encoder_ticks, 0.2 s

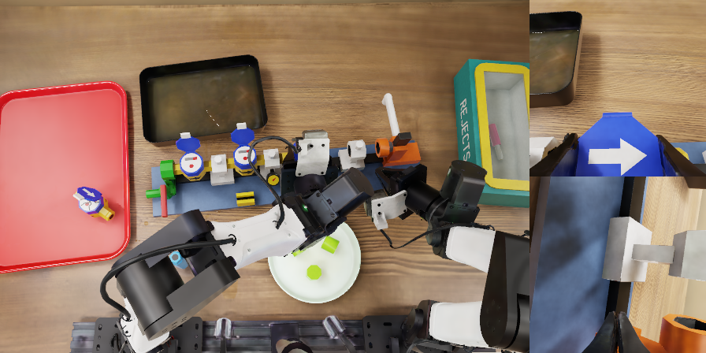R joints -13 90 17 28 -39 -112, 314 -207 44, 67 50 -54, 52 20 83, 2. L joints -58 110 60 -1 -52 -42, 338 -42 103, 87 9 -48, 10 -100 -1, 44. Camera 24 35 906, 31 0 -95, -1 -100 0
1904,3069,2244,2371,1607,773,2,1383,3294,2730,2034,1454,1572,44

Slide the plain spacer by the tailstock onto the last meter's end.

1929,3117,2253,2418,1625,793,1,1391,3280,2720,2024,1463,1569,33
